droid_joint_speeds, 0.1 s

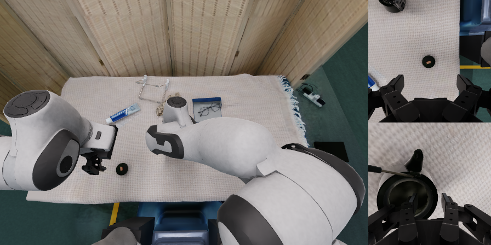R joints 16 25 16 -125 11 142 100, 431 65 46, -22 15 -96, -80 54 26, 40. L joints -1 -40 1 -154 1 112 46, 323 255 289, -5 1 -100, -100 2 5, 85. Camera 196 -23 861, 41 2 -91, 3 -100 -1

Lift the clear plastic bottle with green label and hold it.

[0.01, 0.00, -0.01, 0.01, 0.00, -0.01, 0.00, 0.54, 0.00, 0.00, 0.00, 0.00, 0.00, 0.00, 0.00, 0.00]
